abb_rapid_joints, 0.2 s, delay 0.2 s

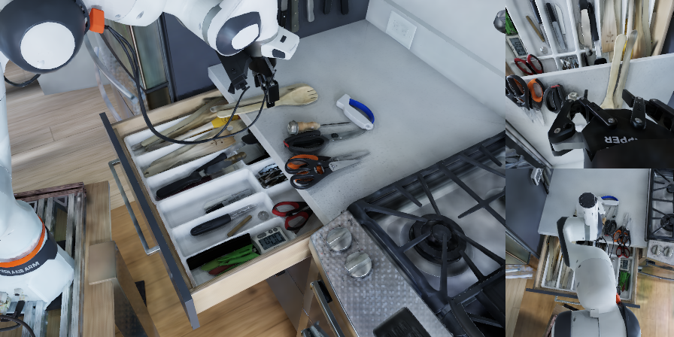R joints 9 19 18 -108 -3 136 18, 595 296 81, 11 11 -99, -16 98 9, 79. Camera 376 -559 798, 14 64 -75, 98 -21 0
MoveAbsJ [9.1,18.8,17.8,-107.9,-3.2,135.7,18.4], vmax, fine, tool0;
g_MoveTo 78.9;

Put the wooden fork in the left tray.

MoveAbsJ [12.6,35.6,15.8,-82.7,-5.9,126.2,20.3], vmax, fine, tool0;
